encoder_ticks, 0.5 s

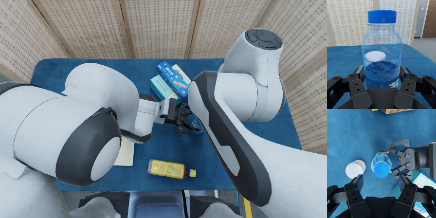R joints -14 -24 24 -145 13 121 151, 398 -168 263, -2 2 -100, 26 97 1, 65. L joints -16 30 -7 -132 -102 108 117, 399 -155 105, -9 -98 -18, -100 9 0, 59. Camera 154 5 838, 37 0 -93, 5 -100 2
1884,1776,2324,393,2191,3430,3768,65,1862,2389,1967,551,888,3281,3382,59

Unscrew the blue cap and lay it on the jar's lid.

1860,1759,2360,377,2204,3451,3809,65,1862,2386,1967,550,892,3275,3381,20
